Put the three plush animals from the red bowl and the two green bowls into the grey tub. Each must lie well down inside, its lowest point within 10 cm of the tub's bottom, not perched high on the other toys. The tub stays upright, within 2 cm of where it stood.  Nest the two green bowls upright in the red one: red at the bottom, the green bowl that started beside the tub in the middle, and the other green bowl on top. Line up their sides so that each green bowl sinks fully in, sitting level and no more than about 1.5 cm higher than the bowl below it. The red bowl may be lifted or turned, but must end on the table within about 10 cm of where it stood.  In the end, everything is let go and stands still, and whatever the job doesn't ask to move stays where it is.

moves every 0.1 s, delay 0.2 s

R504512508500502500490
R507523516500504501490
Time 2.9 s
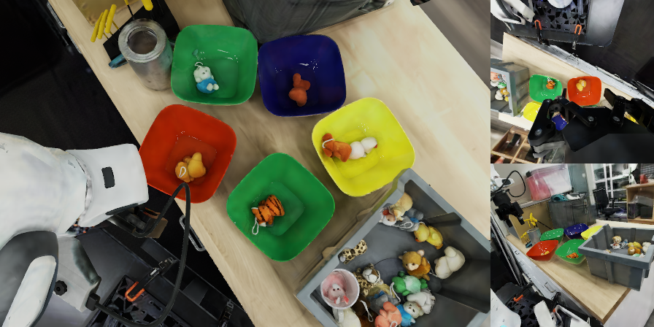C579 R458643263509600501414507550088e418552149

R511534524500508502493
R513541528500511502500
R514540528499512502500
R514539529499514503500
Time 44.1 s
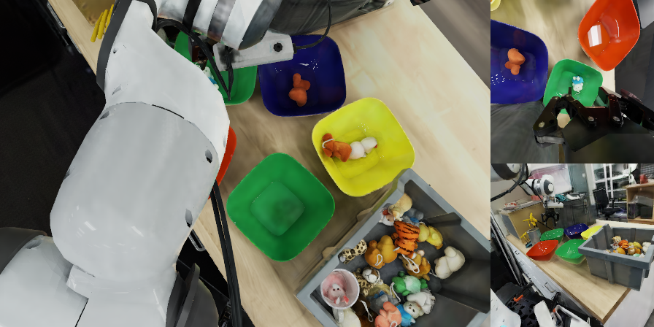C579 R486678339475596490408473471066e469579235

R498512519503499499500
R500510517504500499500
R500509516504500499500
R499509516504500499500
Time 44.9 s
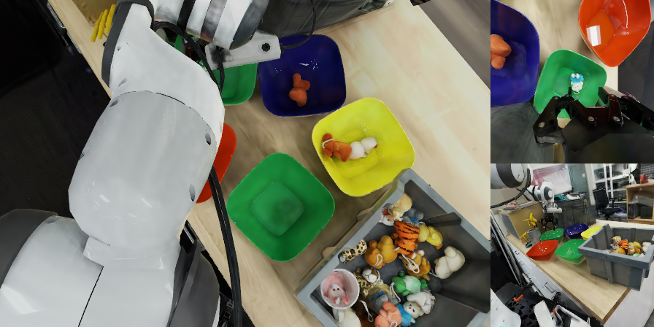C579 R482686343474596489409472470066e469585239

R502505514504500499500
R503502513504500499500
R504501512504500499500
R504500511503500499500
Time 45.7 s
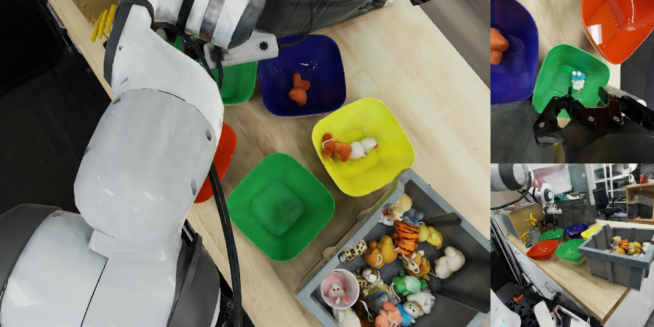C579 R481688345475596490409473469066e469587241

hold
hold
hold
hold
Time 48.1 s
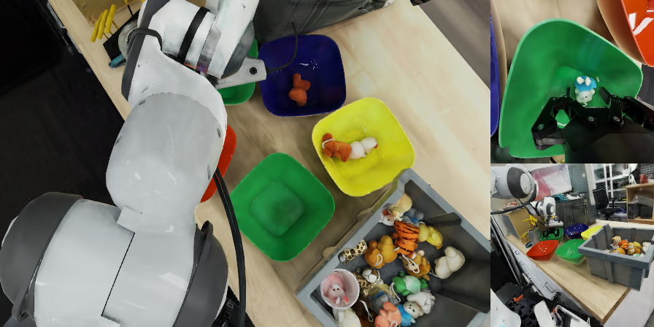C579 R477710345474596492409473470073e470594244

R500501498
R500501498
R499501497499500499460
R500500497499500499460
R501500498499500499460
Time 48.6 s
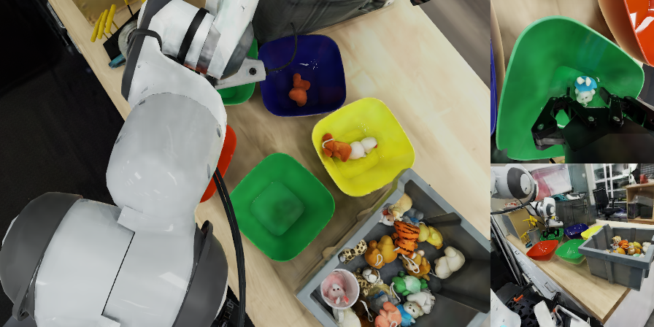C579 R477711345474596492409473469071e470594244

R501499498500500499460
R501498499500500499460
R501498499500500499462
R500497498500500500462
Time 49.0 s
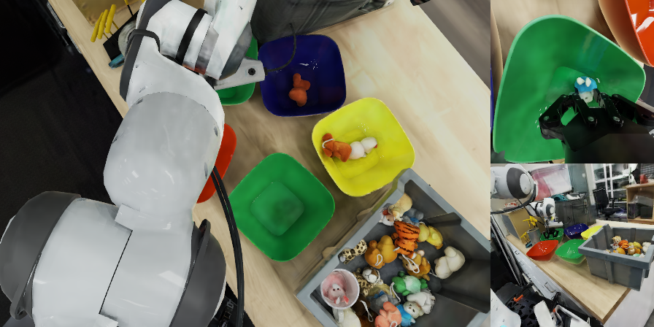C579 R476711344475596492409474469039e470594244

R500498498500500500462
R500498498
hold
hold
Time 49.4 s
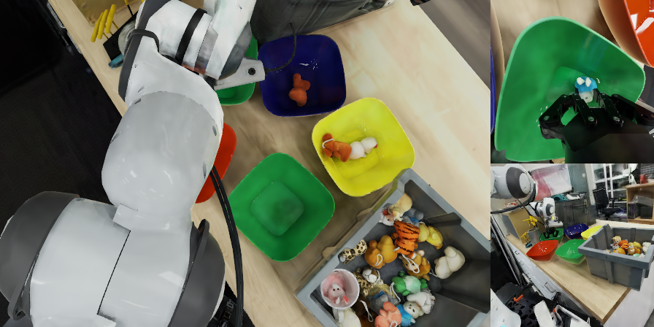C579 R477711344475597492409474469038e469594244

hold
R503486502
R506473503
R511455504
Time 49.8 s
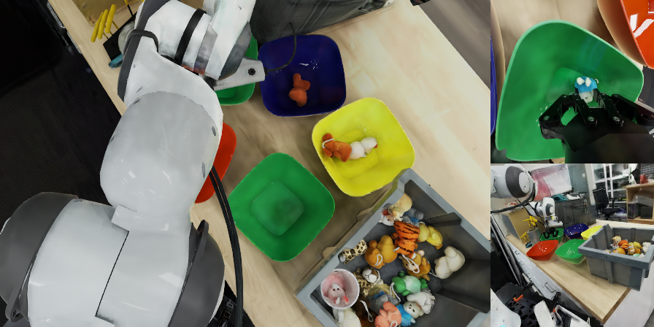C579 R477711344476597491409474469038e469593244

R514442503499500500490
R517435499499500498490
R519433496500500497490
R521436487500500495490
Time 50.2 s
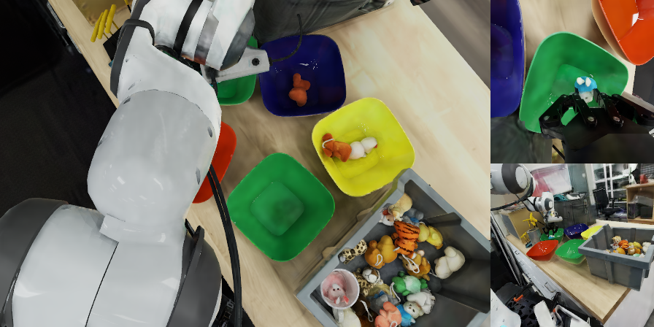C579 R480699346478597493408477469038e469588242

R523440479500500494490
R525446469500500493490
R525449462500500493490
R523455461499500495490
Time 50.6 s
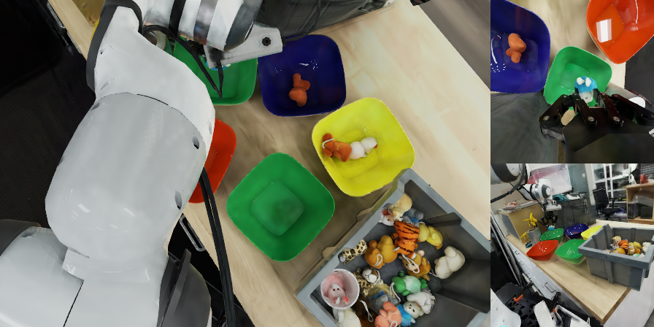C579 R485682346482598496407482468038e467580237

R520459463499499496490
R512474473498498498490
R505487481498497499490
R500497489498496500490
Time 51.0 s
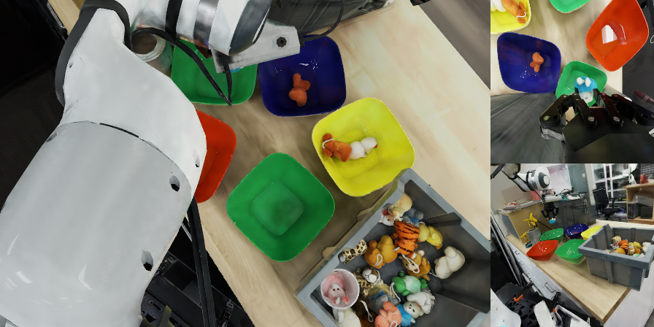C579 R494666337489599499405489471038e465569227

R499502493498496501490
R500503496498496501490
R501502498499496501490
R501500499499497501490
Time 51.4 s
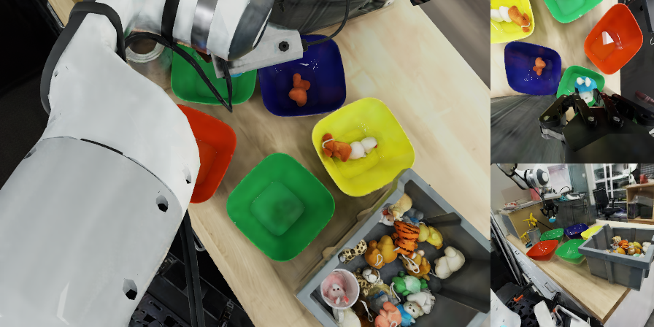C579 R494663333490600498405490471038e464566224

hold
hold
R500499502
R500499503
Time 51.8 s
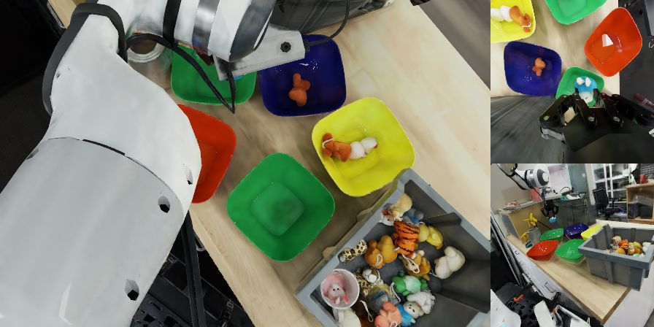C579 R494664332490599497406490469038e464566224

R500499503
R501500503
R501501503
R501502503
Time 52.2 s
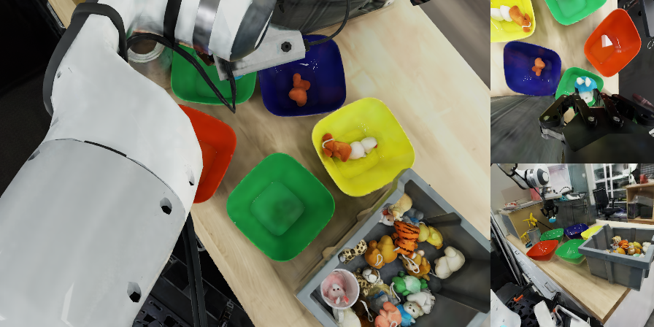C579 R494663332490599497406489468038e464566224

R500502502
R500502502
hold
hold
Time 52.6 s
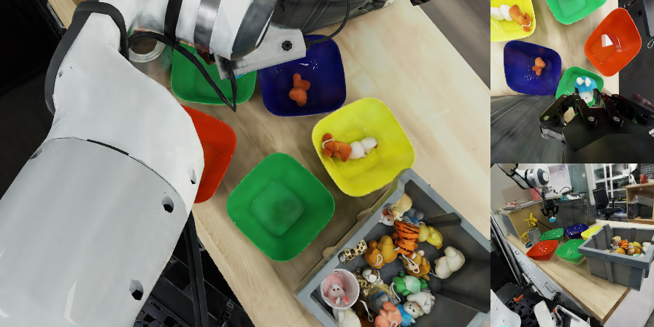C579 R494663333489599497406489468038e464566224

hold
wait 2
R510498488
R519497477
R519497477
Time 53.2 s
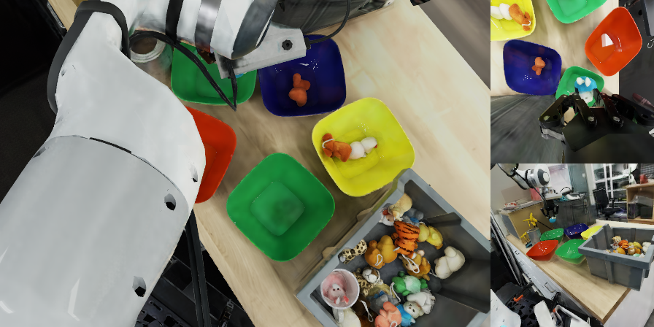C579 R495664333489599497406489468038e465566225

R522496468
R523494462500499499490
R522493458
R524492454
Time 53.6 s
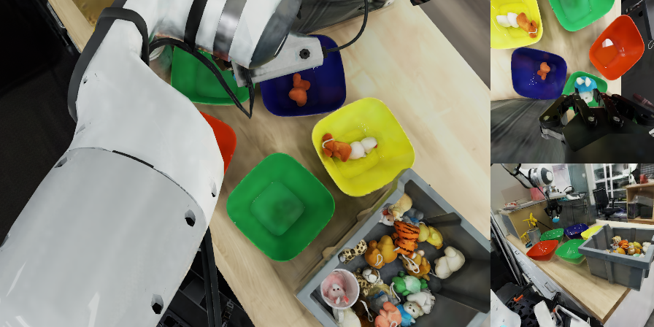C579 R501664330489599497406489469038e467566223

R525492452501500498490
R524493454
R524493454502500498490
R524494455503500498490
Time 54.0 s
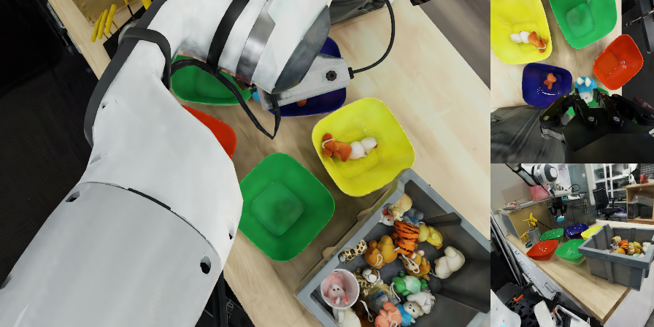C579 R511662318490599495406489468038e467562217

R523495458504500498490
R524495458504500498490
R524495458504501499490
R523495460504501499490
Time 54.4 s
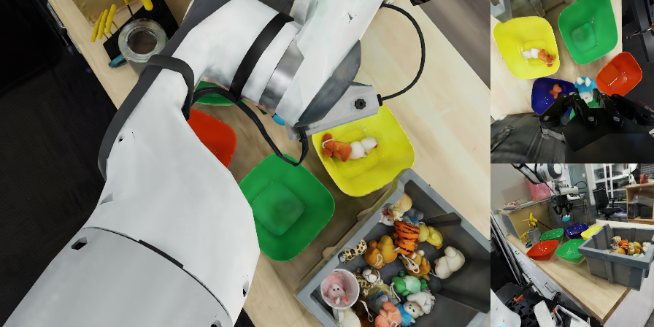C579 R520661307492599494406490468038e467559212

R523495460505501499490
R523495461505500499490
R522495462505500499490
R522495462505501499490
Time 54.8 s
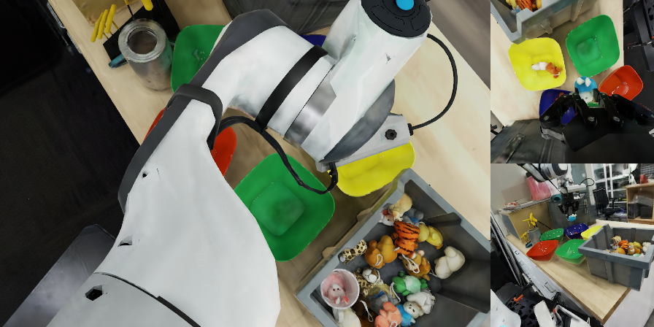C579 R530660295493600494406491468038e467556207

R522495462505501499490
R521495463505501499490
R522495463505501499490
R522495463505501499490
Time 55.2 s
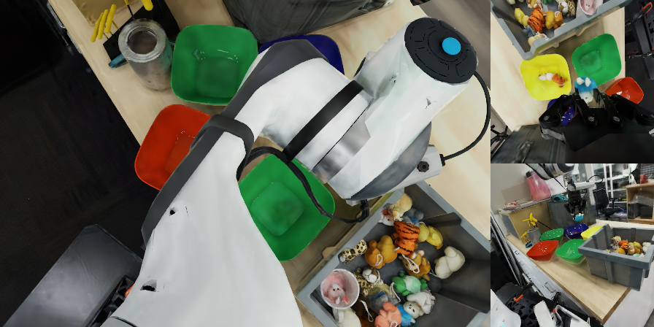C579 R539659284494600494406492468038e467555203

R522495465506501499490
R522495464506501499490
R523495464506500498490
R522495465505500498490
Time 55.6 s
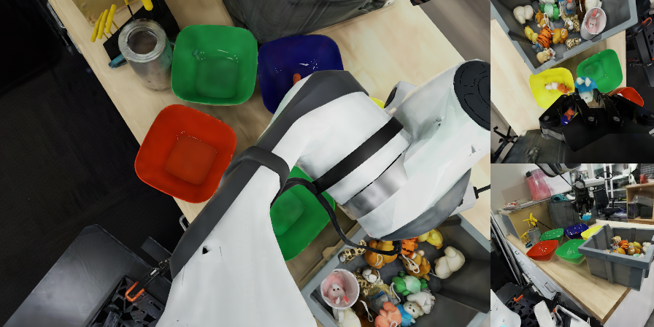C579 R548658274495600494405493468038e468554200

R522495465505501498490
R523495465505501498490
R523495466505501498490
R524496466505500498490
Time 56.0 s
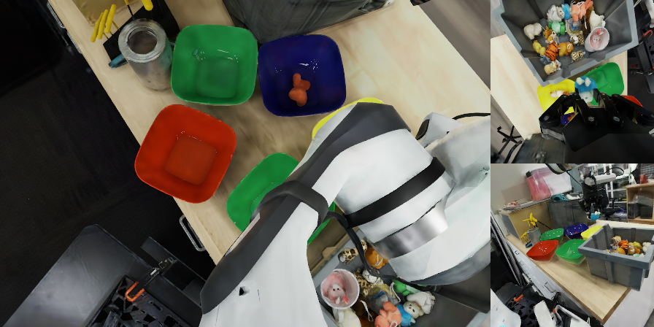C579 R557656263496600495405494468038e469553197

R525497466505500498490
R525497468505500498490
R526504469505501498490
R527511471506501498490
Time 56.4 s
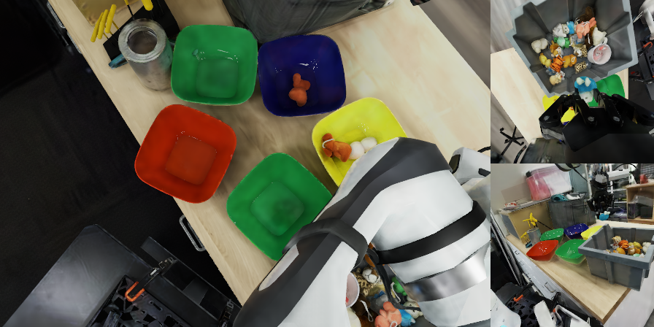C579 R565656251497600495405495468038e470553194

R526517475506500498490
R522530481505500498490
R518540486505501498490
R513544491505501498490
